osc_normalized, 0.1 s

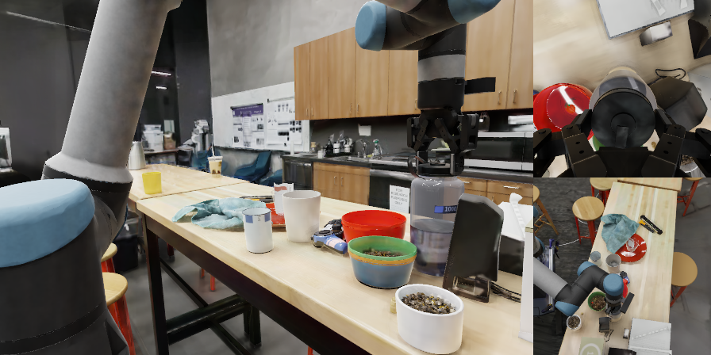R 568 -281 203, 0 0 -100, -53 -85 0, 67. Camera -105 -403 291, 77 61 -15, 62 -79 -5

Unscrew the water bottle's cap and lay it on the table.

[0.003, 0.000, 0.001, -0.001, -0.001, 0.178, 0.36]
